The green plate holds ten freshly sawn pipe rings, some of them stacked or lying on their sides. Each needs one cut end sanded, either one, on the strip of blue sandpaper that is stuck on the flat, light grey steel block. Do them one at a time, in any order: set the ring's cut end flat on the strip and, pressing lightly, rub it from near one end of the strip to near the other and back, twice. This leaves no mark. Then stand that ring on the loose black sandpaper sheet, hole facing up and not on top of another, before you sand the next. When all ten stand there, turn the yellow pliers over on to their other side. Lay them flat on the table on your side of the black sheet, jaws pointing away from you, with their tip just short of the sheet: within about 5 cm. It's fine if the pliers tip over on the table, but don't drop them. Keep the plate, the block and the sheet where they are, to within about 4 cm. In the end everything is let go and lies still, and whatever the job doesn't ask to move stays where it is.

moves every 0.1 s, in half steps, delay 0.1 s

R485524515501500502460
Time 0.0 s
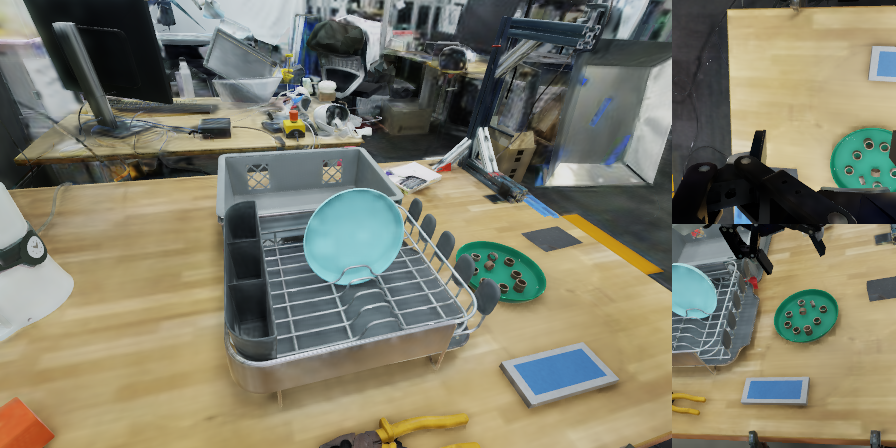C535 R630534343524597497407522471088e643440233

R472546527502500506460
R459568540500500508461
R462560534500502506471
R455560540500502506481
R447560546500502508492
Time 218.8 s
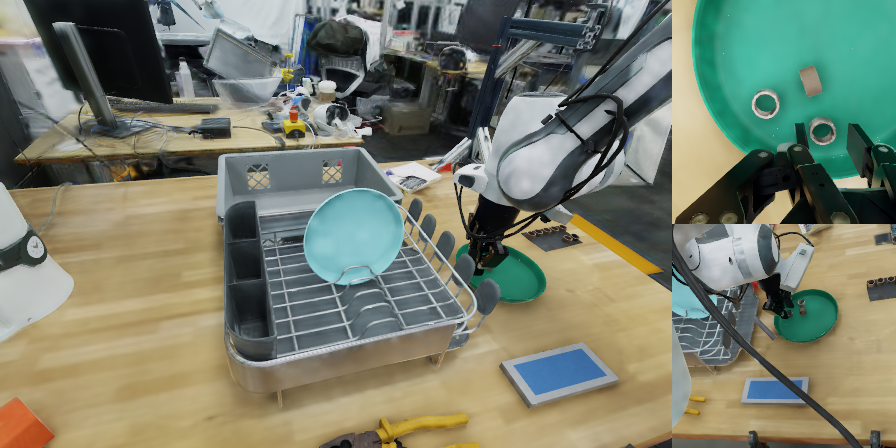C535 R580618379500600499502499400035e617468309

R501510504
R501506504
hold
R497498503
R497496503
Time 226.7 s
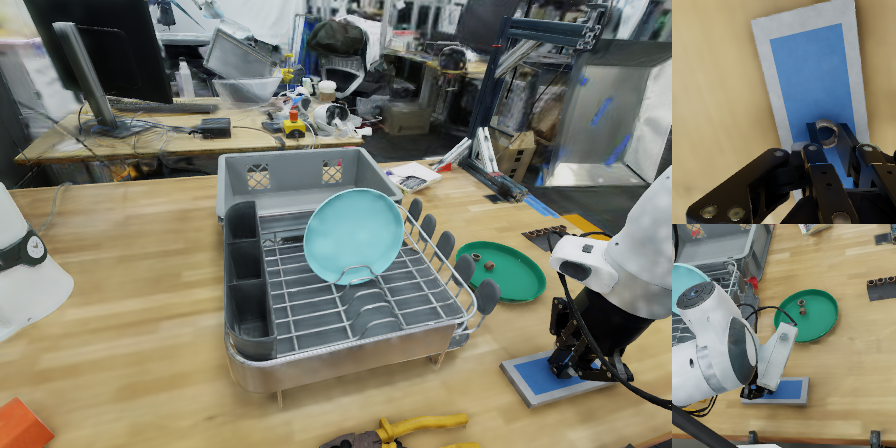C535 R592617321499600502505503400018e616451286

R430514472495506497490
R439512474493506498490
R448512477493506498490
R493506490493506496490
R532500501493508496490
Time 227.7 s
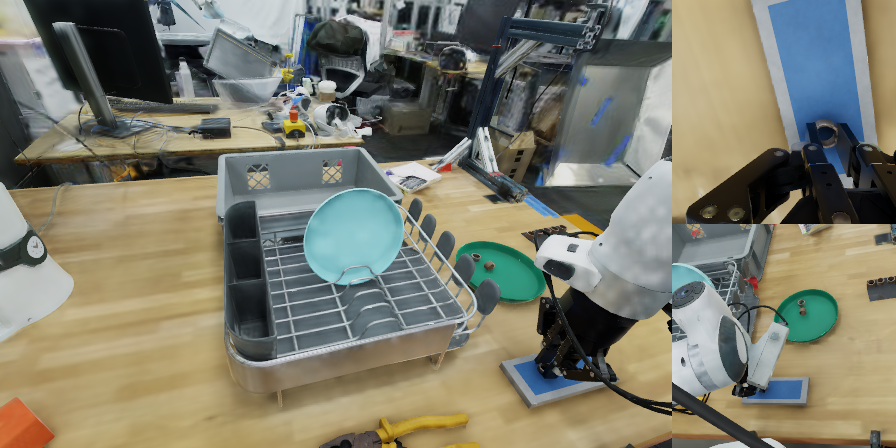C535 R591617322499600503502503400018e616451286

R580496503495502497490
R575496500
R573496500
R573496502
R576498504
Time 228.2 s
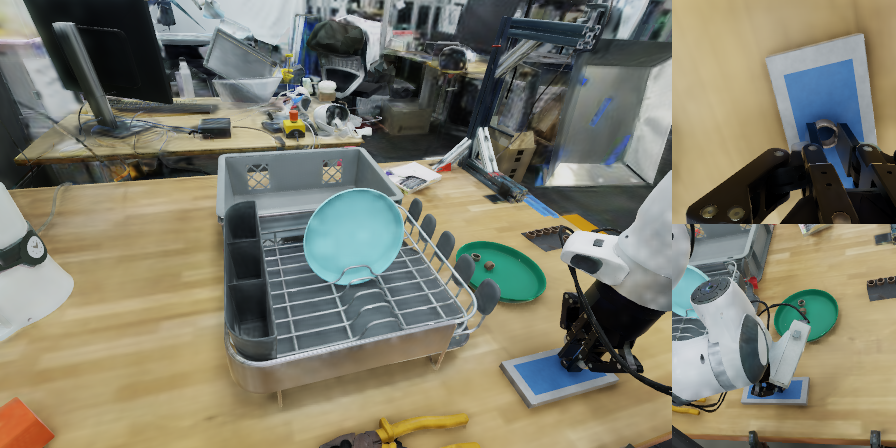C535 R601617325499600502502502400018e621450289

R567498502
R558498500
R515500487
R475502478
R455504471
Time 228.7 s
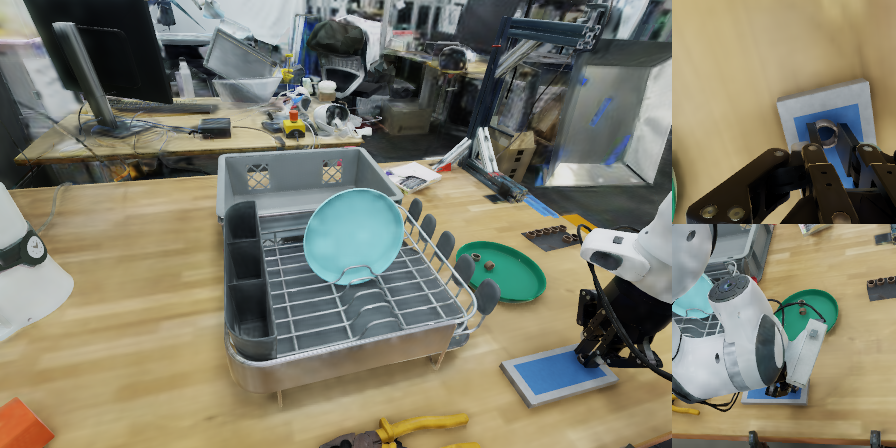C535 R607617327499600502502502400018e624450290

R439504467
R430506466
R429506468
R432508473496506499490
R435510477496506499490
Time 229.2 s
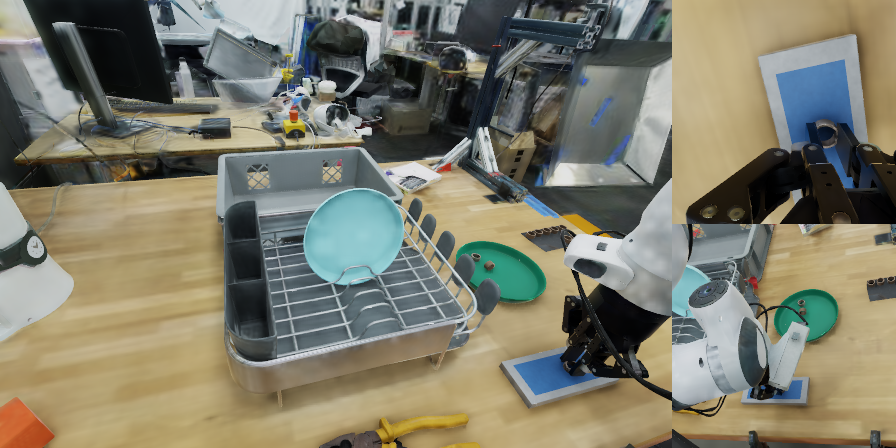C535 R599617322499600502505502400018e619450288

R436510479496506499490
R434512479496506499490
R431512476495506497490
R431512476493506498490
R439512476493508498490e473510499
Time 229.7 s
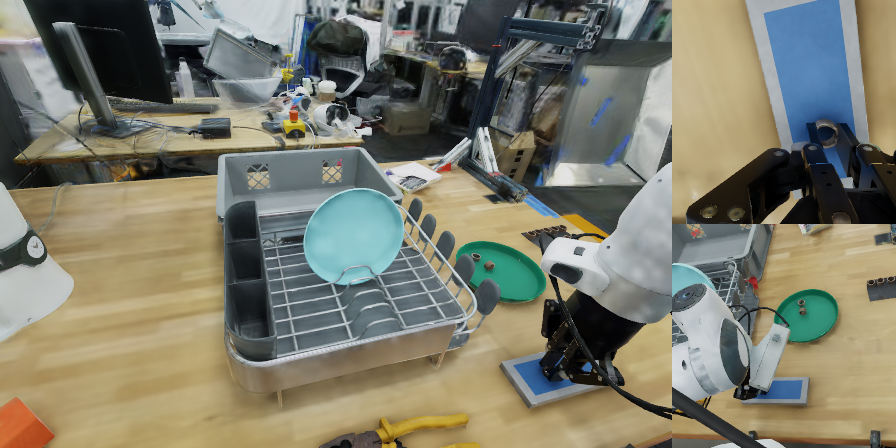C535 R589617320498600503505503400018e615451286

R450512479493508498490
R493504490493506498490
R531498500493506496490
R549500505493504496490
R565500509493506496490
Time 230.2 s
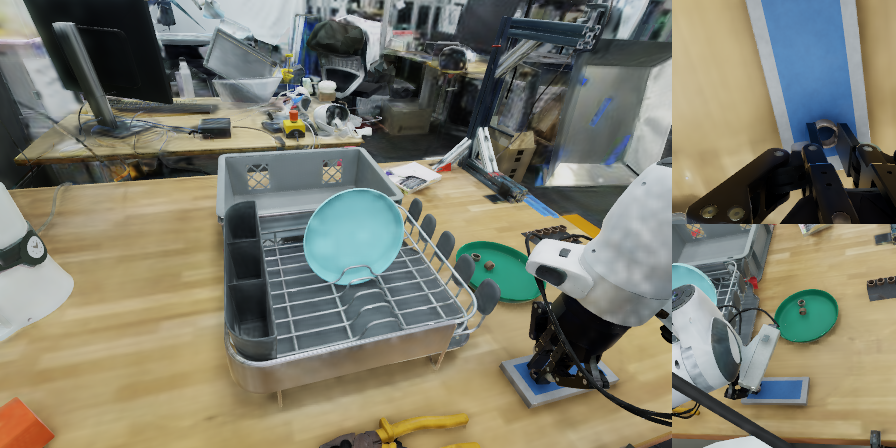C535 R585617319498600503504503400018e613451285

R576502510493506496490
R581500508493504496490
R582500504495502497490
R582498502495502497490
R579498501495502497490
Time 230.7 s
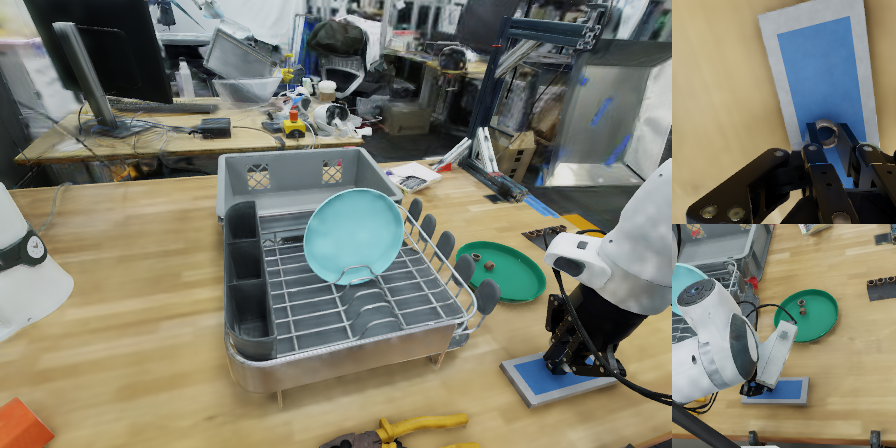C535 R595617324499600502503502400018e618451288

R575496502495502497490
R562496499
R555494497
R551494496
R546494495
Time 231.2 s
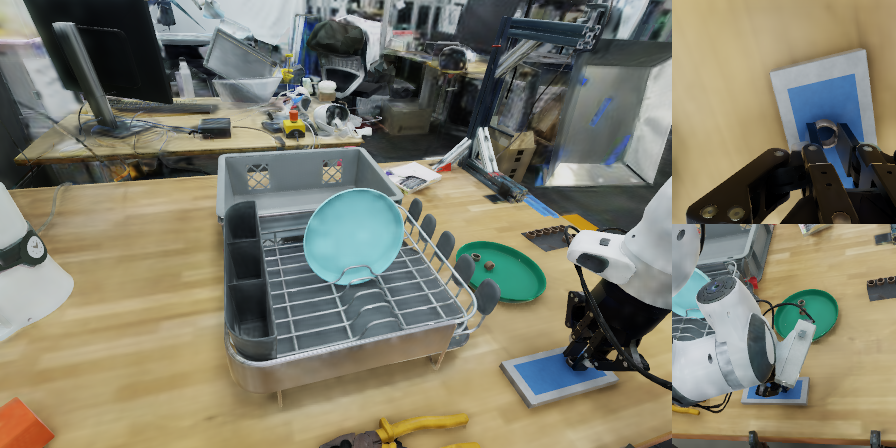C535 R603617325499600502503502400018e622450289

R543496496
R538498495
R538498495
R538498495
R541498497
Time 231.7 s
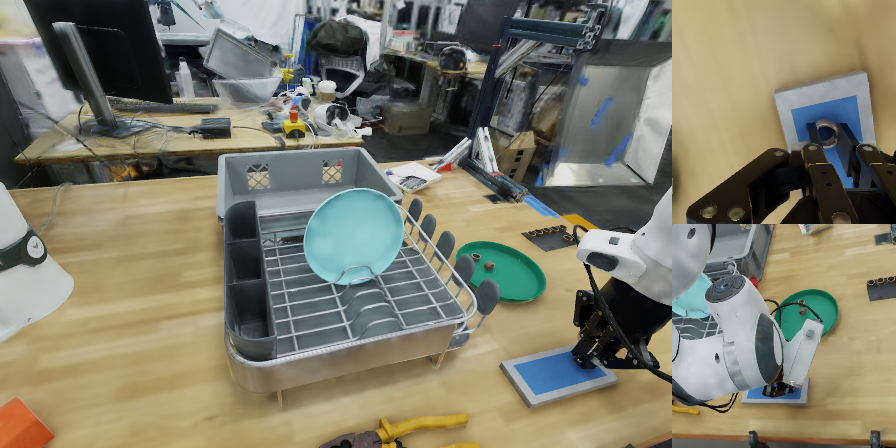C535 R606617326499600502503502400018e624450290

R536498494
R531498493
R527496492
R524496491
R500500500500500500490
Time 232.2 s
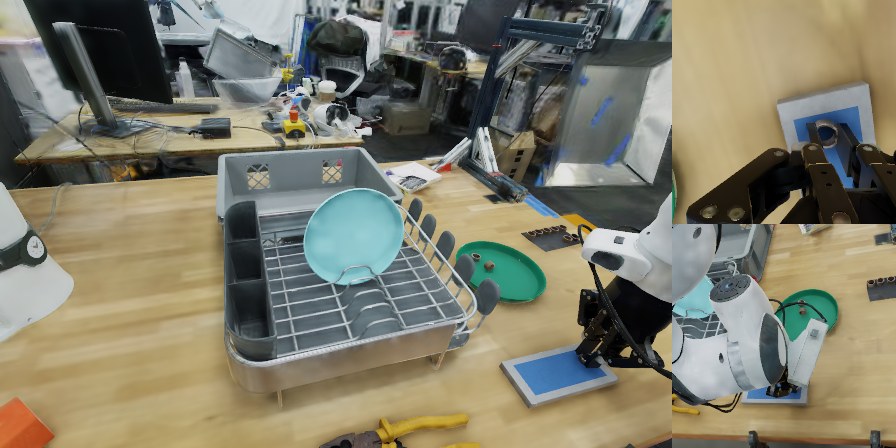C535 R608617327499600502503502400018e626450290

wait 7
R501472502
R501444502
R512434528500496500490
R527430551498494499490
R541434574498492499490
R538450560
R535464565498494499490
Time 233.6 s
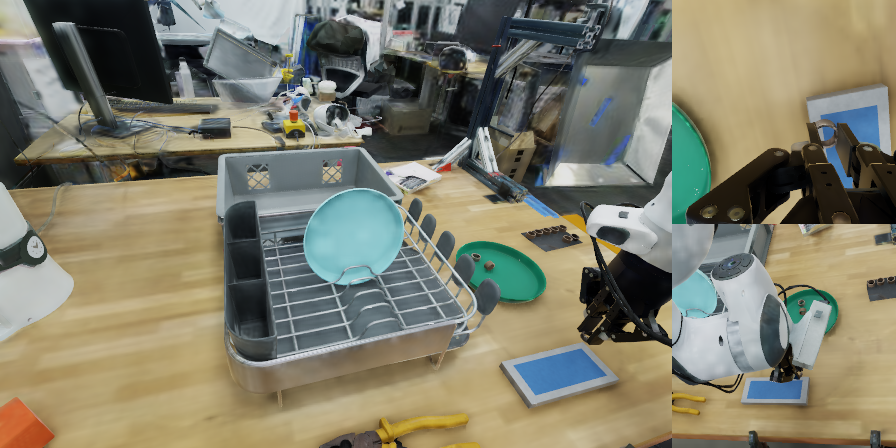C535 R610609334499600503507503400018e631447285

R531474566496494499490
R534478576496492499490
R526482561494494500490
R527488567494494500490
R526494572494494500490
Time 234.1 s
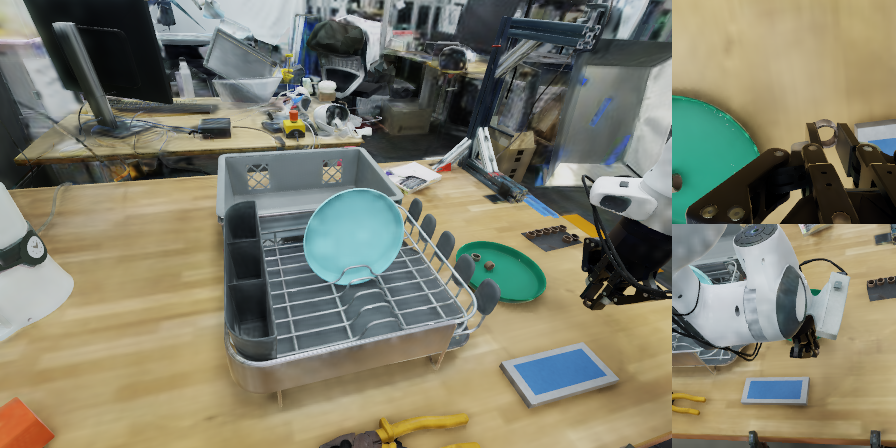C535 R617605347500600504512504401018e634446285

R530498583492492500490
R525500566492494500490
R526502572492494500490
R527504575492494500490
R532502584494492502490
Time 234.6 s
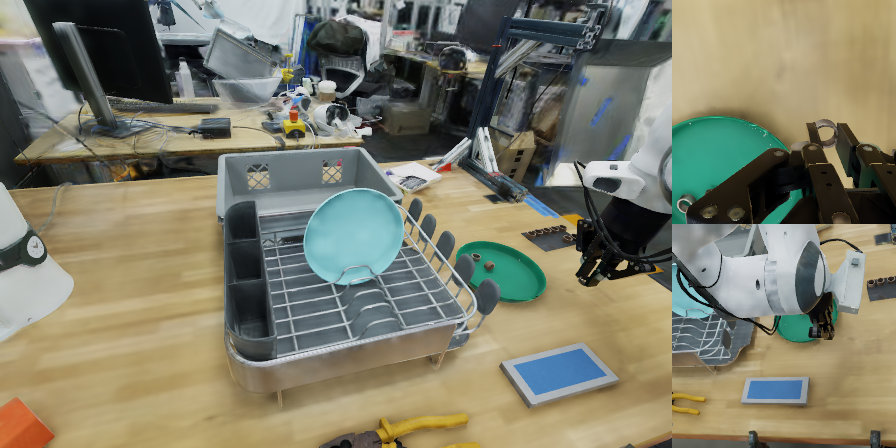C535 R622604360500600503517503402018e636449290

R528502569494494502490
R531504572494494502490
R532504576492494500490
R533504586492492500490
R526504572492494502490
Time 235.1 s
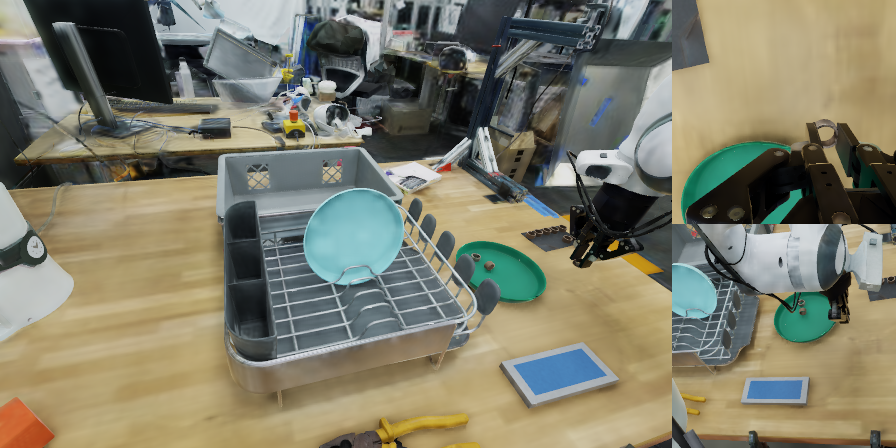C535 R627604373500600503522503403018e638453297

R527506575494492502490
R530508579494492502490
R533508588494492502490
R528506571494494502490
R529510575492494502490
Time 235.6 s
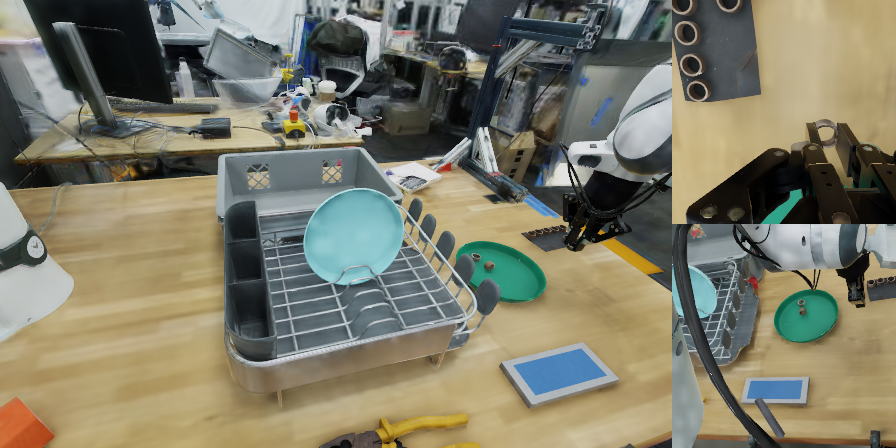C535 R633606387500600503528503404018e641458304

R530514579492492502490
R533516588492490502490
R527512573494492502490
R527524565494494502490
R523530554494494502490e528552540
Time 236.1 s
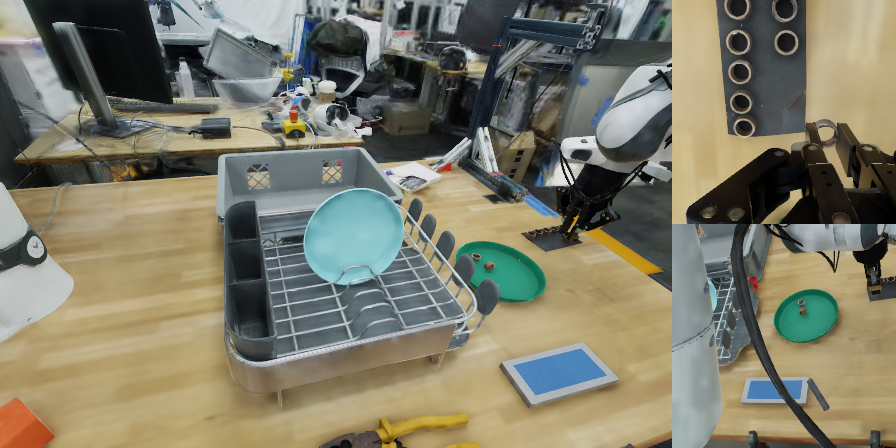C535 R638608400500600502533502406018e643466311

R522532548494496502490e527550538
R518530543494496502490
R512520534495498504490
R507516525495498504490
R504510515495500504490
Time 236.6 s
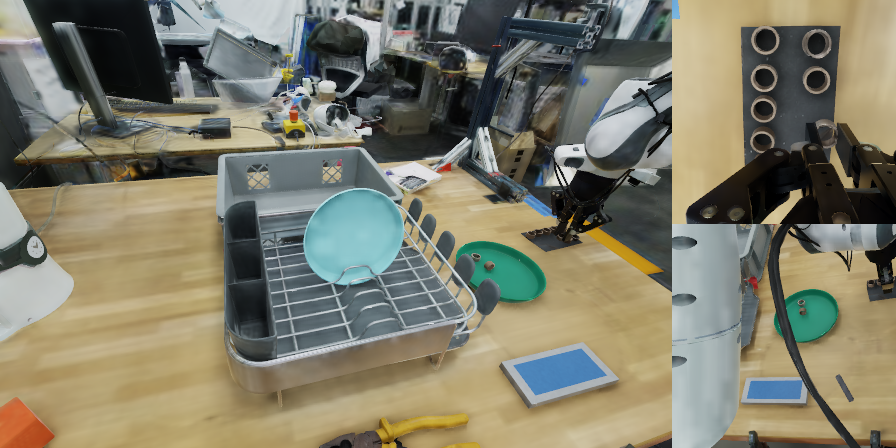C535 R642615407502600502536501407018e645473317

R505508509495500504490
R506506507495500504490
R508506506495500504490
R510506507495502504490
R510506506
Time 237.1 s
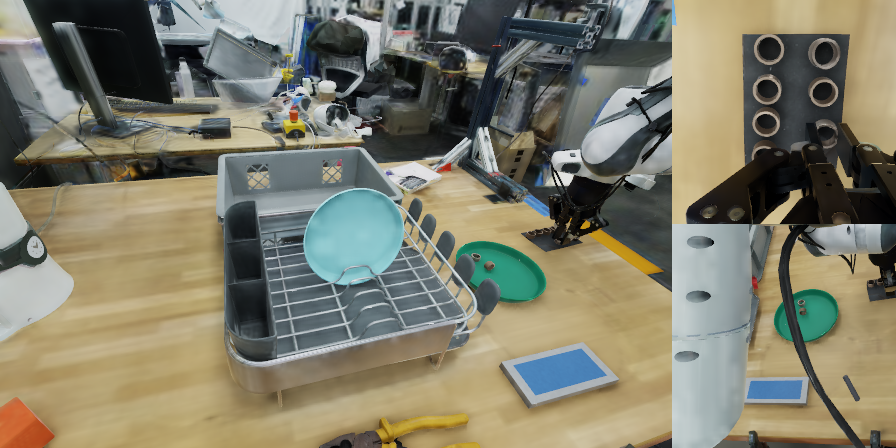C535 R643619408502600501536501407018e646476319

R506500507
R504496505
R502496506
R502496506
R502496506
R501496504
R501496504
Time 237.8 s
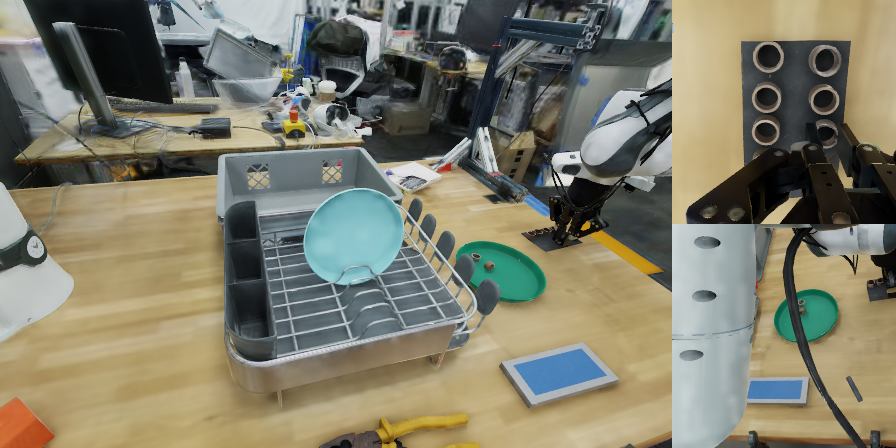C535 R644620408502600501536500407018e647477320

R501496502
R498496501
R498496499
R496496499
R498496499
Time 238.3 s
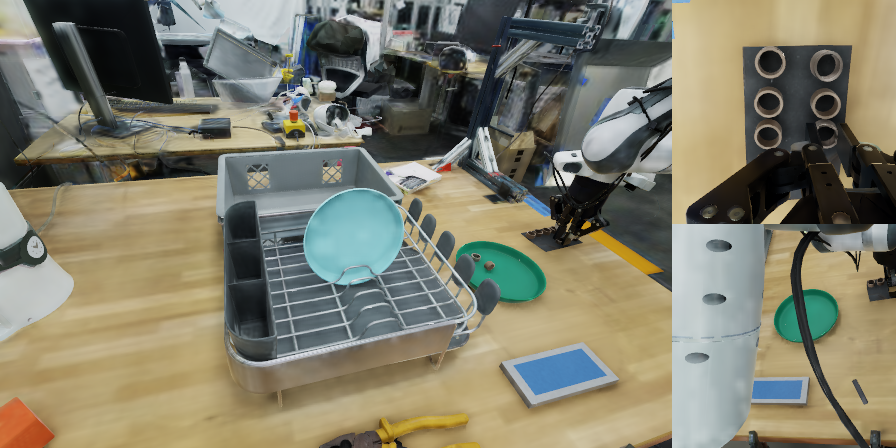C535 R645619409500600499535499406018e648478320

R499498498
hold
hold
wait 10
R501498498500500500514
R499500498500500500514
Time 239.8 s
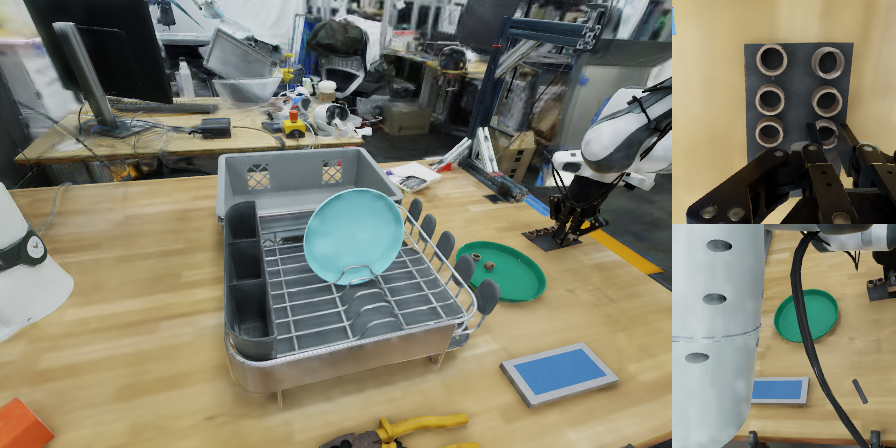C535 R644619409500600499535499406018e648478320

R499490496500500500514
R500480494500500500506
R498454492
R496428493500502500500
R470424483500514500500
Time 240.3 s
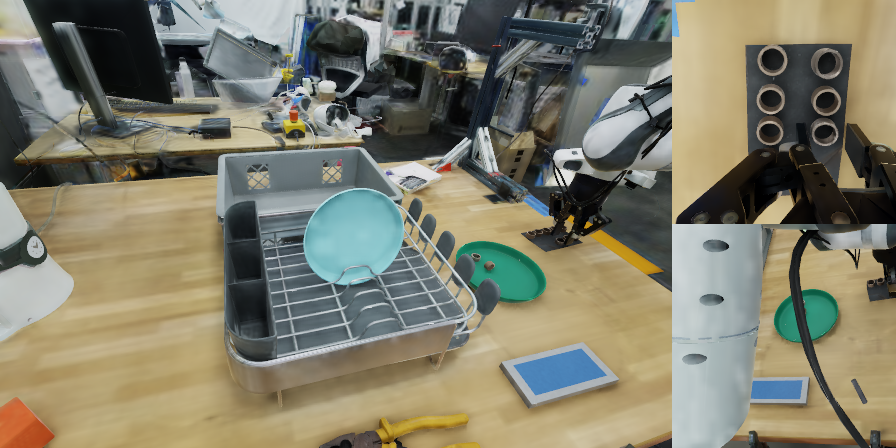C535 R645617409500600499535499407032e648476319

R441428475501526502500
R427446471501532502500
R409462463499536502500
R404474463499540502500
R414482466499538502500
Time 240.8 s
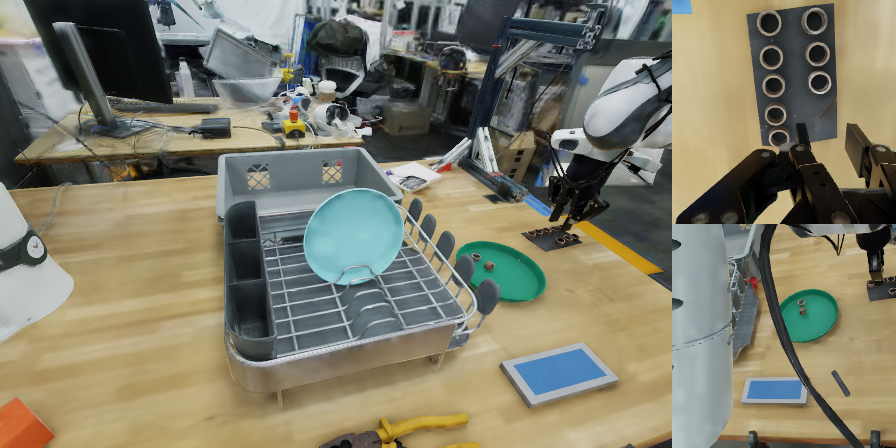C535 R635607407501600500523500403032e644469314

R414486466501540502500
R414488468501542502500
R422488472501538502500
R418490473502540501500
R414492474502542501500
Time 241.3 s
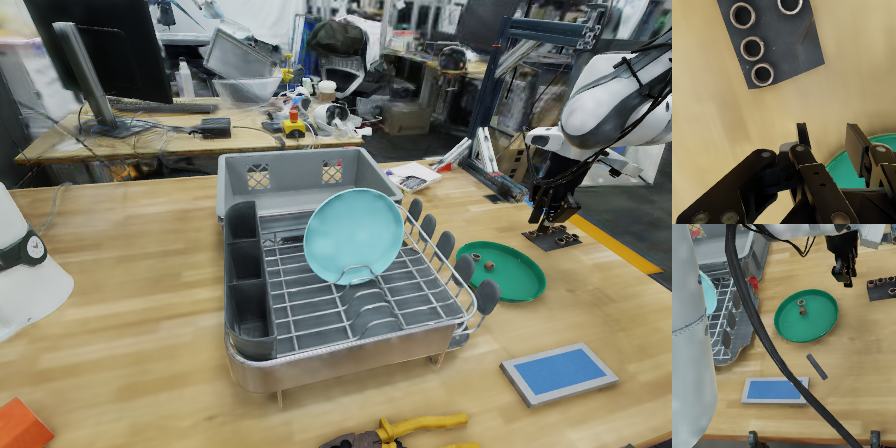C535 R619605401500600499502499400032e636466312

R421494477502540501500
R414498476504540501500
R412500477504542501500
R419502479504538501500
R418506482505538503500
